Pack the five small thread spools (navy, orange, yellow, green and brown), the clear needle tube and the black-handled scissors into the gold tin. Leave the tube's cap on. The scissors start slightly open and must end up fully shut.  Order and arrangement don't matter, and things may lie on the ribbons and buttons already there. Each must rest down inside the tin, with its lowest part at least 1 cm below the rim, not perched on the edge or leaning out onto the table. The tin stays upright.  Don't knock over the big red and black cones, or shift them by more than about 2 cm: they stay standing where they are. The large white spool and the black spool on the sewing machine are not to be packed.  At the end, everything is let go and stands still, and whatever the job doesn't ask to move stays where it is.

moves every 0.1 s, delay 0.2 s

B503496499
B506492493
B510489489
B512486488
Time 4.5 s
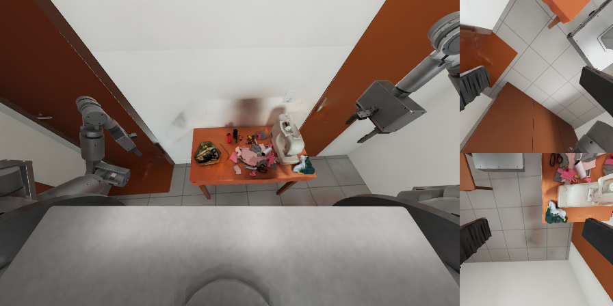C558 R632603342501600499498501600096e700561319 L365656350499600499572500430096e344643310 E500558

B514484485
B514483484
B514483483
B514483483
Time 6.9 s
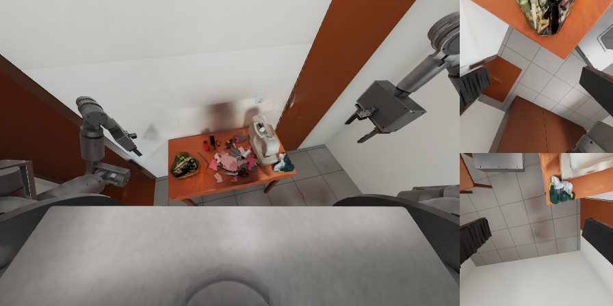C558 R635603342501600499500501600096e702560318 L368655354499600499571500429096e347643313 E500558

B515484482
B515484483
B514484483
B514483483
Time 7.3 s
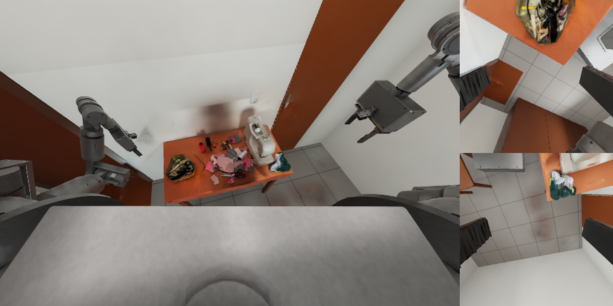C558 R633603341501600499501501600096e700560316 L366656355499600499570500429096e344643314 E500558

B514483483
B514483482
B515483482
B515484483
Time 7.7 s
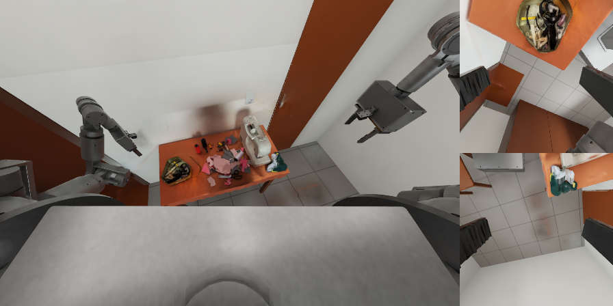C557 R629599341501600499500501600096e696556317 L362651352499600499571500430096e341639310 E500558

B515484483
B515484483
B514484483
B514484483
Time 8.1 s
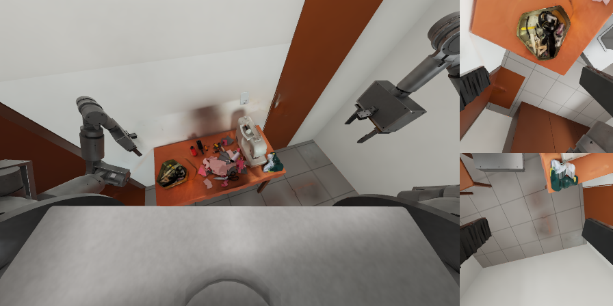C558 R632603337501600499500501600096e699560313 L365656348499600499571500430096e343643307 E500558

B514484483
B514484483
B515483483
B515483483
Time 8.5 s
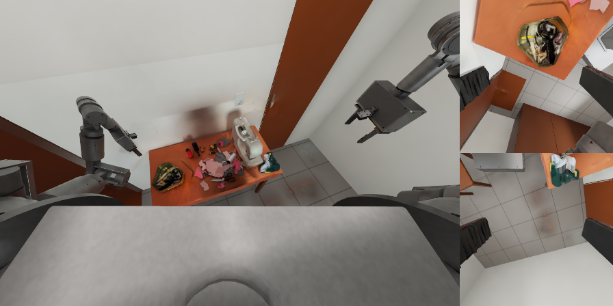C557 R629602337501600499502501600096e696559312 L363655354499600499569500428096e341642313 E500558

B515483483
B515484483
B515484483
B515484483
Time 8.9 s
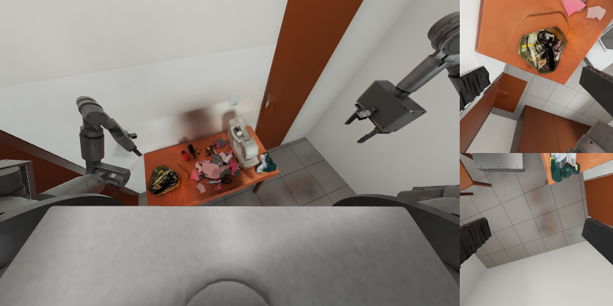C558 R634605341501600499500501600096e701562316 L367657353499600499571500429096e345644312 E500558

B514484483
B514484482
B514484482
B515484483
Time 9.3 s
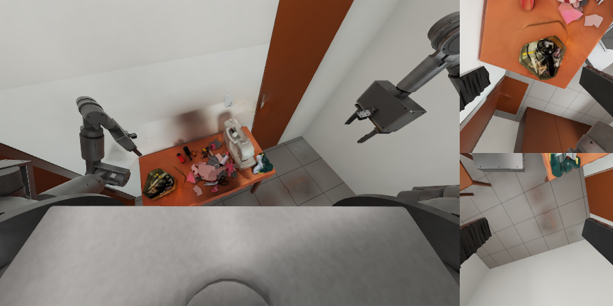C557 R635602344501600499500501600096e702559319 L368655357499600499570500429096e347642316 E500558

B515484483
B515484483
B515483483
B515483483
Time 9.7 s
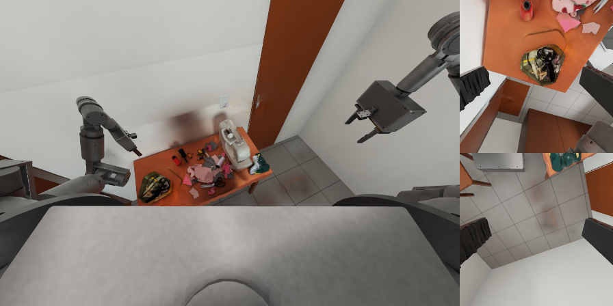C558 R632605343501600499501501600096e698562319 L365658359499600499570500429096e343645318 E500558

B515483483
B515484483
B515484483
B514484483
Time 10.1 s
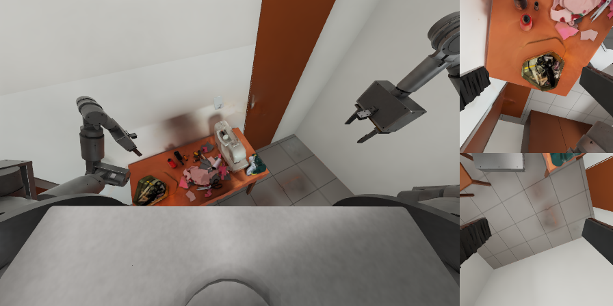C558 R631604338501600499500501600096e698561314 L364657351499600499571500429096e342644310 E500558

B514484483
B514484483
B515484483
B515484482
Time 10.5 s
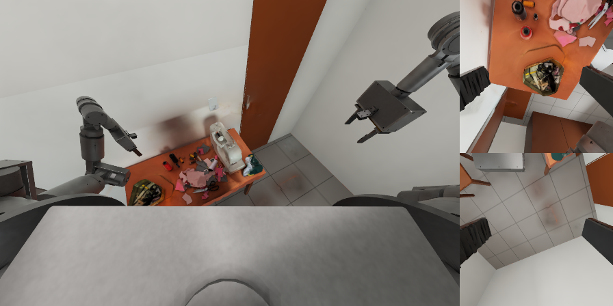C558 R632605343501600499500501600096e699562319 L366657356499600499571500429096e344645315 E500558

B515484482
B515484483
B515484483
B515484483
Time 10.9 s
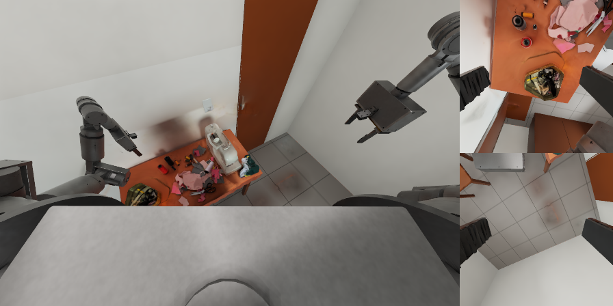C558 R632605341501600499500501600096e699562316 L365657354499600499570500429096e344644313 E500558

B515484483
B515484483
B514484483
B514484483
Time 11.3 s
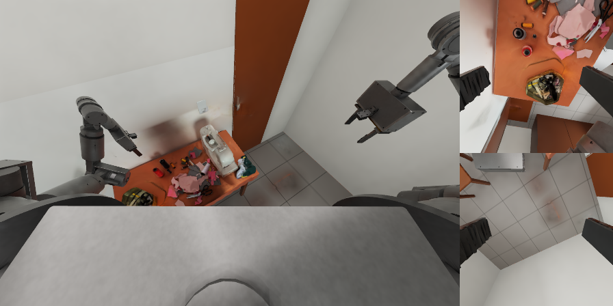C558 R634606341501600499500501600096e701564317 L367659353499600499571500429096e345646311 E500558

B514484483
B515484483
B515484483
B515484483
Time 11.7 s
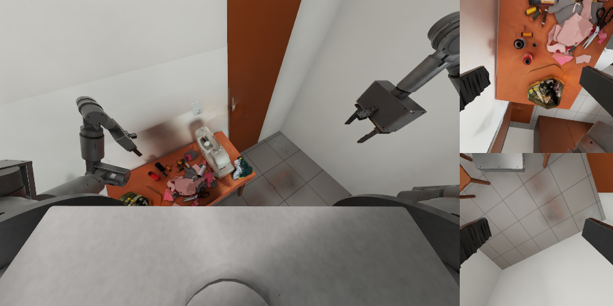C557 R634599341501600499499501600096e701556318 L367652352499600499571500430096e346639311 E500558

B515484483
B515484482
B515484483
B515484483
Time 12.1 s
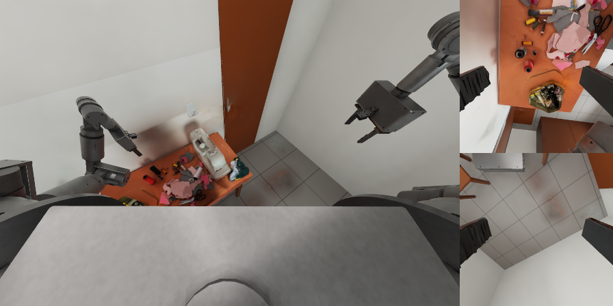C558 R633602340501600499501501600096e700559315 L366654356499600499570500428096e344642315 E500558

B515484483
B515484483
B515484482
B515484483
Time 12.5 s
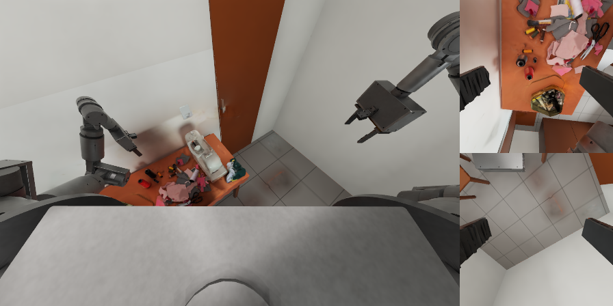C558 R632605343501600499499501600096e699562319 L365658353499600499571500430096e344645311 E500558

B515485483
B515485483
B511488487
B508492491
